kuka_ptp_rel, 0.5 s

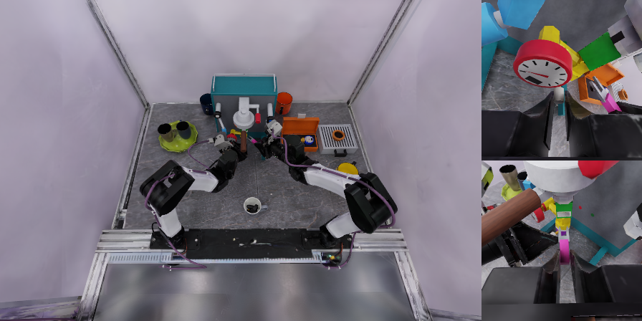R joints 32 85 43 31 -11 -3, 357 -33 175, 70 68 -20, 70 -72 0, 13. L joints -43 101 40 49 -30 -47, 381 31 120, 96 -21 -19, -4 -76 65, 13. Camera -171 29 951, 50 1 -87, 0 -100 -1

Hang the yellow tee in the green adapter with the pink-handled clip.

R: PTP_REL {A1 -0.11, A2 0.04, A3 0.11, A4 -0.07, A5 -0.40, A6 0.02}
R: GRIP(0.0)
L: GRIP(0.0)
